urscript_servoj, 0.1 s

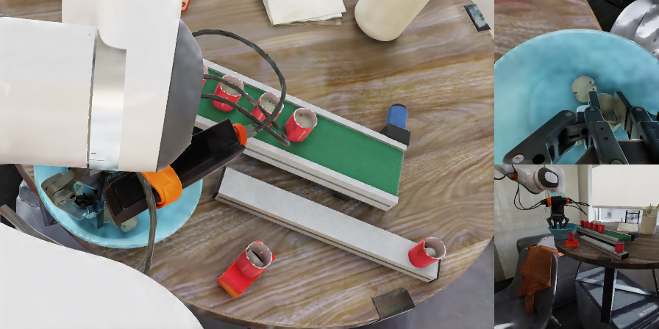R joints 2 14 -11 -100 -4 103 -35, 564 -105 31, -22 -9 -97, -48 88 3, 23. Camera 298 0 711, 40 -34 -85, -14 -94 31
servoj([0.0403, 0.2372, -0.1957, -1.7503, -0.0707, 1.7982, -0.6103])
rq_move(188)

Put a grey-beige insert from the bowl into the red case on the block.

servoj([0.0391, 0.2367, -0.1965, -1.7475, -0.0701, 1.7962, -0.6118])
rq_move(254)
